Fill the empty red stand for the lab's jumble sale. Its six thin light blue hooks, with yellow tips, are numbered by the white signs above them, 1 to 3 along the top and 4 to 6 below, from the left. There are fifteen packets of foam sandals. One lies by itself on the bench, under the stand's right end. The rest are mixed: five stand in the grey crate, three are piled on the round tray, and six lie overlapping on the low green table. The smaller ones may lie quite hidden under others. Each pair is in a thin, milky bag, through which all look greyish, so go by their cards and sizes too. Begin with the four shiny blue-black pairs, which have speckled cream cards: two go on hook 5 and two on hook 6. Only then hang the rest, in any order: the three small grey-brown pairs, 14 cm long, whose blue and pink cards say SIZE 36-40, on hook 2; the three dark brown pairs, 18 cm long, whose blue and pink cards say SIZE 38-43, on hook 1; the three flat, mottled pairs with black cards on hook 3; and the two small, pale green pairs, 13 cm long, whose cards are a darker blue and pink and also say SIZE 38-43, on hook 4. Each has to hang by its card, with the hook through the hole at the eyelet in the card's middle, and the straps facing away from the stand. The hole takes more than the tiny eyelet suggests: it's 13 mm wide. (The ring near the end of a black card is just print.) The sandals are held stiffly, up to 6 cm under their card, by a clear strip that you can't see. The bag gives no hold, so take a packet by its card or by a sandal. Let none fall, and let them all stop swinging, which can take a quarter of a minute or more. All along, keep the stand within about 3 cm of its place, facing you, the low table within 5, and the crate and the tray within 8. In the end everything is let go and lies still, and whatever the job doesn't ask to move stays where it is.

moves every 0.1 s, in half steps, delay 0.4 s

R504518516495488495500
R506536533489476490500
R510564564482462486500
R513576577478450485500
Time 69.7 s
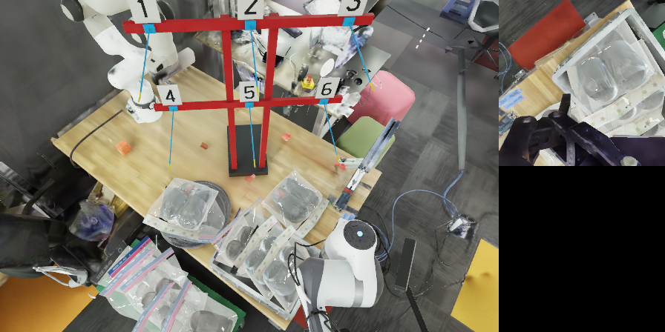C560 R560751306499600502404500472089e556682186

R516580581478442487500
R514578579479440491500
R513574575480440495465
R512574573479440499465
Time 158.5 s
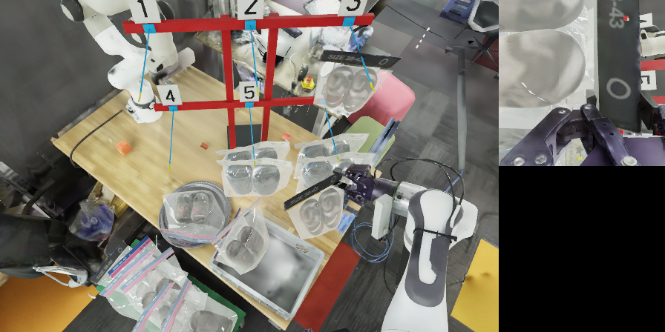C560 R570701363425535556486409538045e560679220

R567384514505534511490
R568384516505534513490
R553404530504526509490
R537424548504522507490
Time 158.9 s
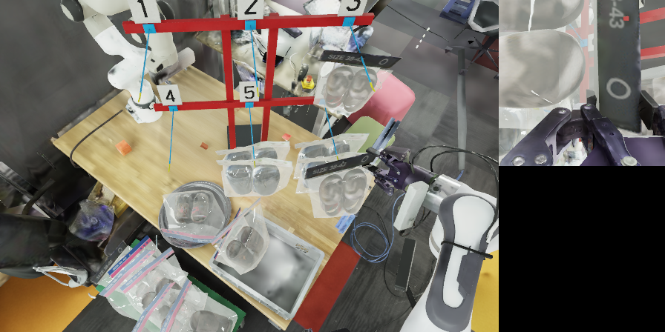C560 R586676365438528573501407537045e562679218

R514466554501510504490
R501484545
R500498516
R503494503
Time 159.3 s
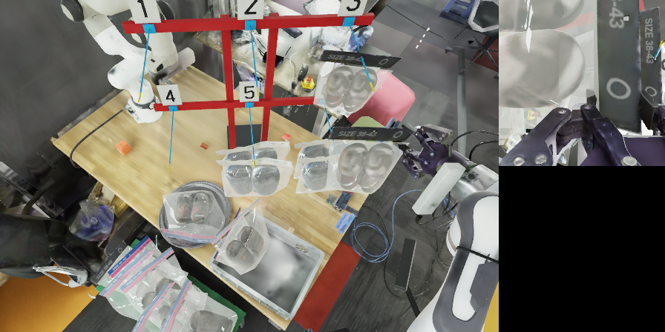C560 R597656370452521585515406532045e560680221

R500494494
R499498496
hold
hold
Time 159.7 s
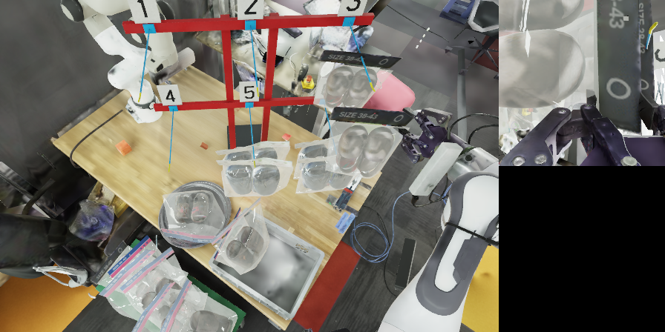C560 R597655376453521586516406532045e558681230

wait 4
R500484506506500500490
R499468513510500500490
R499456529513500501490
R500458539511500501490
R500474539
R500488531
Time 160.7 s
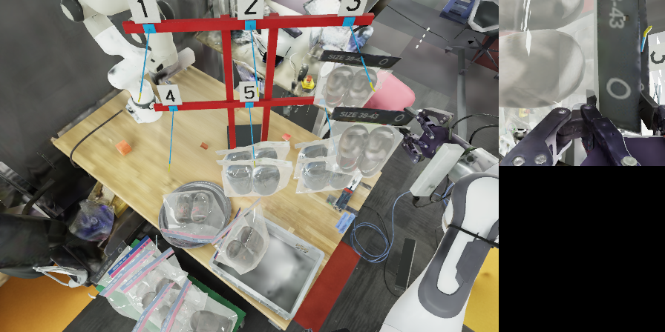C560 R597651376453517586516405528045e558681231

R501496514
R501498506
hold
hold
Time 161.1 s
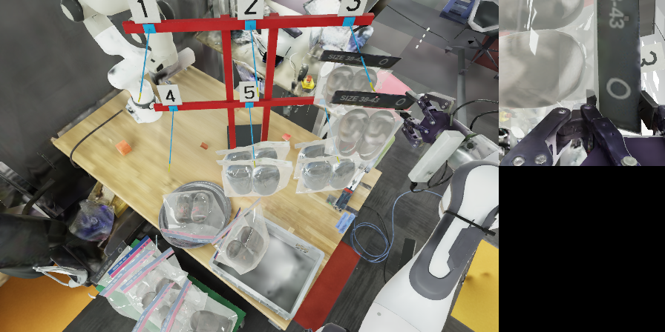C560 R596646384453513587516404523045e557683239

hold
hold
hold
hold
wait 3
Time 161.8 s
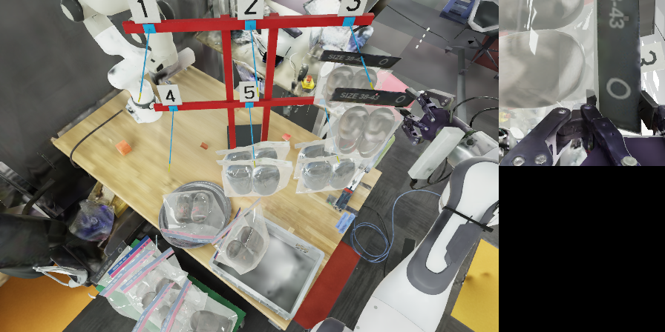C560 R596646384453513587516404523045e557684241

R501500512
R500500525
R499504535
R498504533
R499502527
R500504523
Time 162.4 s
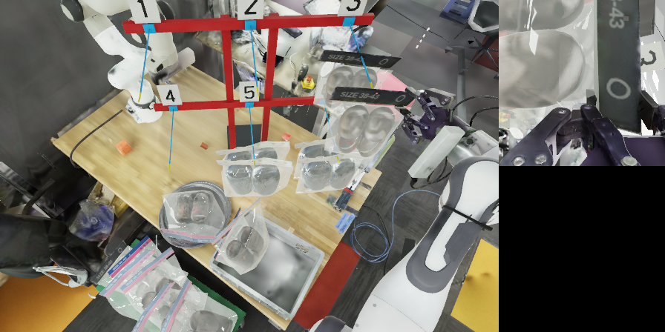C560 R597646386453513587516404523045e557685243

R498502515
R499500504
R501496498
hold
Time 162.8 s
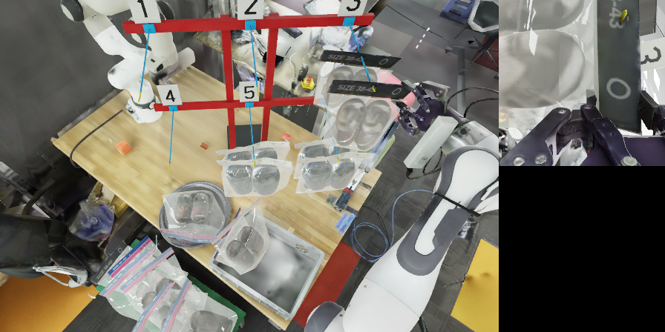C560 R596647393453513587516404524045e558688249

hold
hold
hold
hold
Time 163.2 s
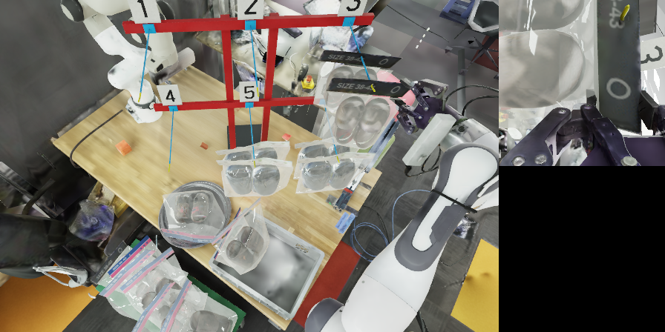C560 R596647393453513587516404523045e558689251

R499500519506500500490
R497500538513500501490
R497502563519502501490
R495500571521502501490
R496496557518500499490
R498496542513500501490
R502496516506500500490
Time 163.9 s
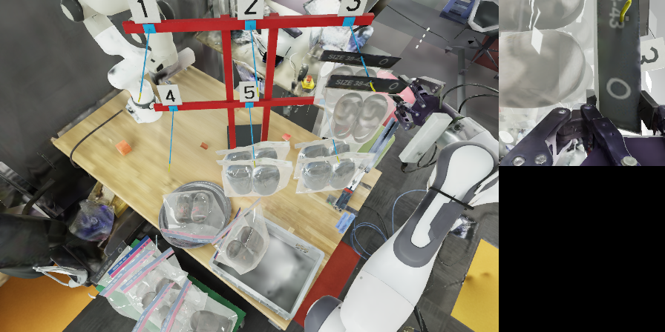C560 R595648400453506588517403516045e559692255

R500496506
hold
hold
hold
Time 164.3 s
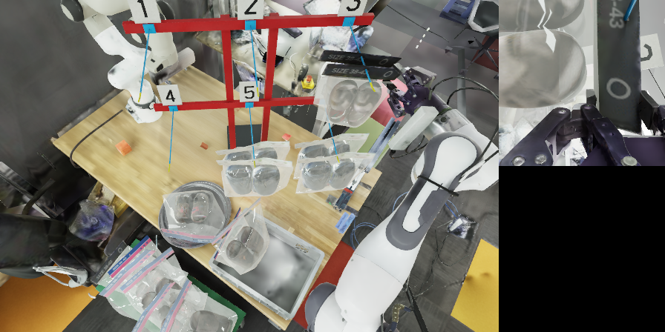C560 R595648409453497588518402507045e560697261

hold
R500502500500500500516
R500502500500500500516
R500500500500500500516
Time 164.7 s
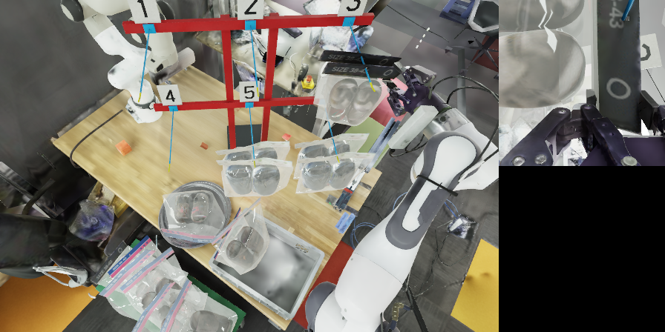C560 R595647409453497588518402506045e561697262

R500500500500500500509
hold
hold
hold
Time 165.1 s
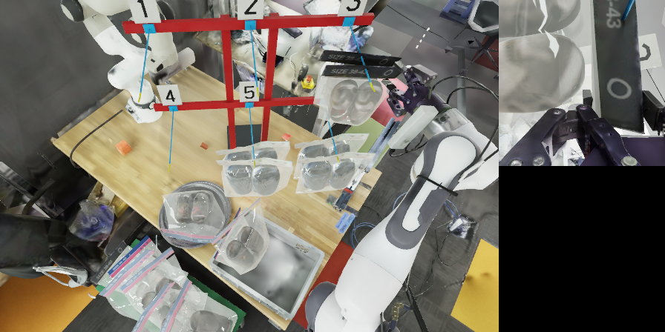C560 R595647409453497588518402506061e561697262

hold
hold
hold
hold
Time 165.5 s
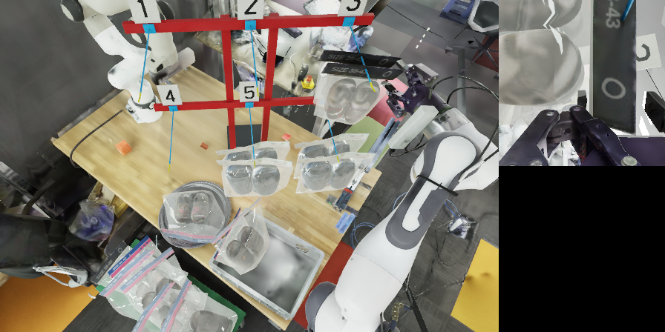C560 R595647409453497588518402506061e561697262

R500502485
R500502469
R504498433
R506494410
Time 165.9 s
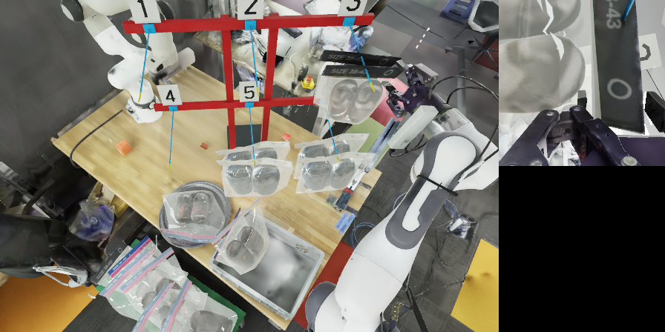C560 R595647409453497588518402506061e560696260

R500516385499494496500
R489540373498486490500
R462586398495474479500
R445612429493466471500
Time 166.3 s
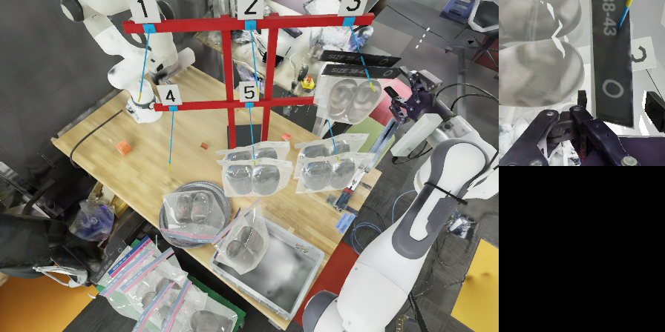C560 R596646398453497588518402506061e558689250

R432632466493464471491
R431630472493466473491
R433626471496466476494
R431622472497464480500
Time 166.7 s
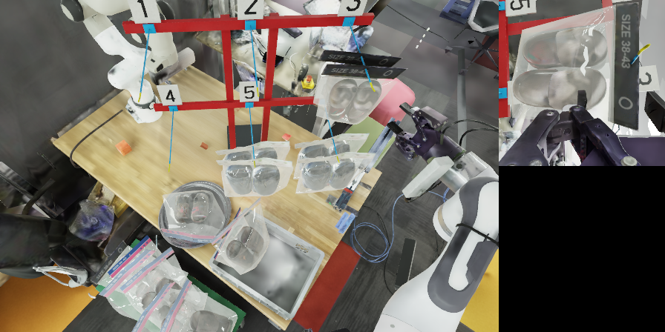C560 R590661376439507579503401511061e558681231

R433626478496464484500
R434628482496466484500
R435626481499466488500
R434624477498466492500
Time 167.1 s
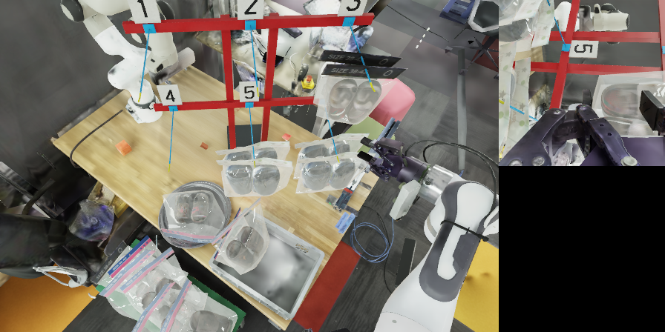C560 R576688370423522561483402513052e558681232

R437628481500468498500
R436626485500470500500
R437624487503474503500
R439624488503476505500e497528552
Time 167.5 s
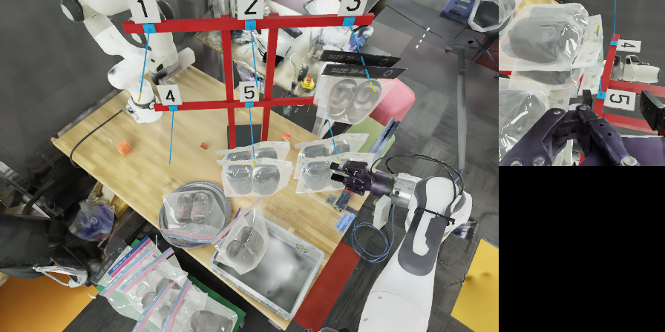C560 R562715366413530539472405510052e555684240

R444622491505482511500e501530551
R449618494504486516500
R456606499504492516500
R461596501506496515500
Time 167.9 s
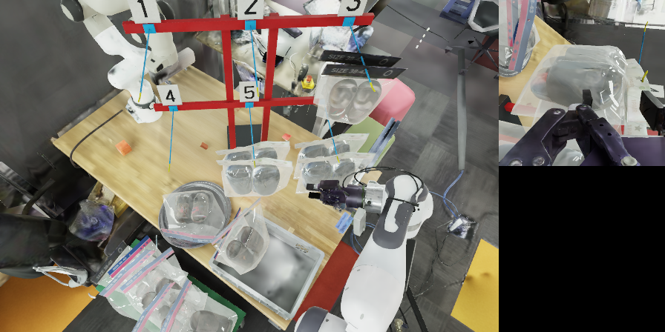C560 R548742363406528521472404504052e552689251

R470590503506504517500
R476592502507508519500
R479600505509514520500
R479598507509518520500
